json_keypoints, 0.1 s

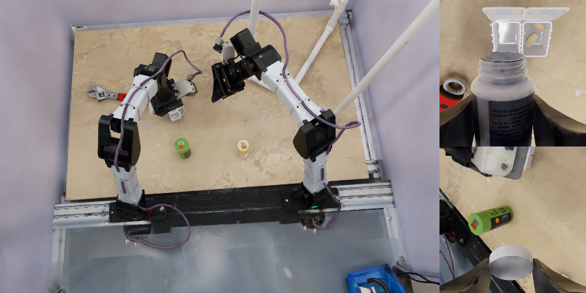R 330 1 212, 0 69 -72, 45 -64 -62, 38. L 362 208 70, 5 -12 -99, -95 -31 -1, 50. Camera -123 19 1215, 27 -1 -96, -6 -100 -1
{"right": {"points": [329.7, -82.6, 298.1, 317.1, 19.4, 229.7, 343.3, -18.2, 193.6]}, "left": {"points": [356.5, 221.8, 189.2, 328.9, 196.8, 69.8, 395.6, 218.8, 70.4]}}

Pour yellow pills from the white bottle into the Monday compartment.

{"right": {"points": [329.8, -82.5, 298.2, 325.8, 7.1, 218.0, 334.8, -5.7, 205.6]}, "left": {"points": [363.6, 193.8, 186.3, 341.9, 207.1, 68.2, 368.7, 216.9, 67.8]}}
